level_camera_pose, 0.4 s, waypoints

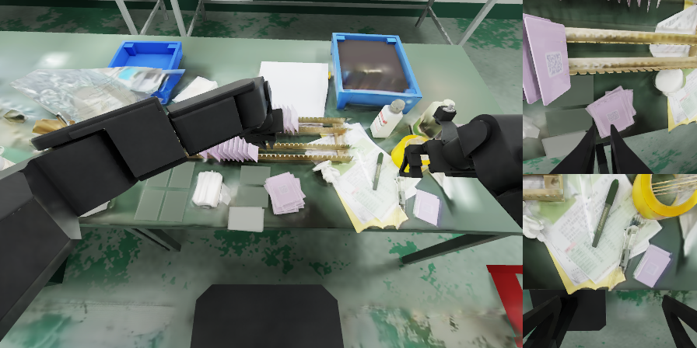R 368 447 261, 0 99 17, 100 0 0, 99. L 18 484 362, 22 97 0, 97 -22 0, 14. Base. Camera 618, 0 87 50, 100 0 0
R592612315500599517600500500099 L505621341522597500597478500014 B500500500

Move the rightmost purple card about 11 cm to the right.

L505621341523597500597477500014 B519497500
